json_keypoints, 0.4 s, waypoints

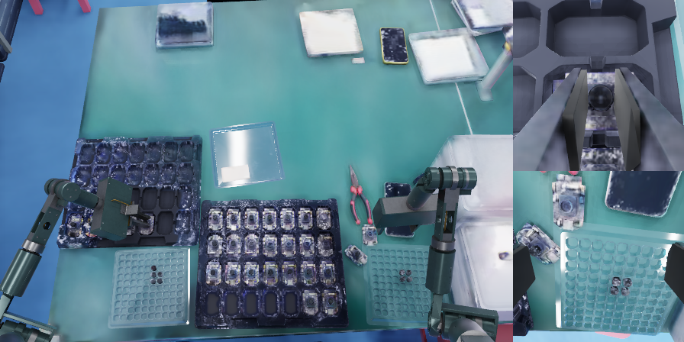R 426 -414 131, -1 1 -100, 3 -100 -1, 80. L 518 274 42, -2 -57 -82, -100 4 -1, 15. Camera 31 -48 1245, 46 -1 -89, -5 -100 -2
{"right": {"points": [427.9, -415.0, 250.8, 425.0, -364.4, 131.1, 427.7, -464.3, 130.5]}, "left": {"points": [520.1, 342.1, 140.6, 500.7, 274.4, 41.8, 535.5, 273.1, 42.0]}}

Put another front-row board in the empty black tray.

{"right": {"points": [428.0, -415.0, 250.9, 425.1, -364.4, 131.2, 427.8, -464.3, 130.7]}, "left": {"points": [520.3, 342.0, 138.1, 493.1, 274.7, 39.3, 543.4, 272.7, 39.6]}}
